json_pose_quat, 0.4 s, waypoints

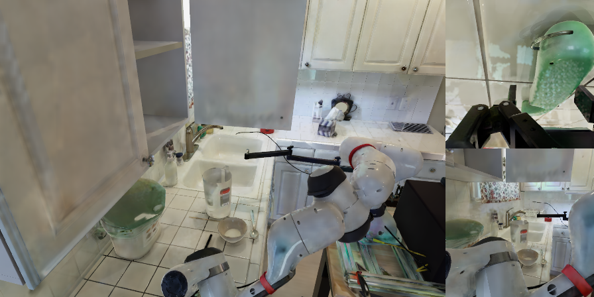R 598 276 16, 6 -69 -72, 100 9 -1, 67. Camera 375 924 856, 17 -88 -44, -98 -19 0
{"arm": {"position": [0.598, 0.276, 0.016], "rotation": [0.275, 0.623, 0.687, -0.254], "gripper": 0.067}}

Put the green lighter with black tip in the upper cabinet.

{"arm": {"position": [0.601, 0.276, 0.016], "rotation": [0.273, 0.626, 0.687, -0.249], "gripper": 0.066}}
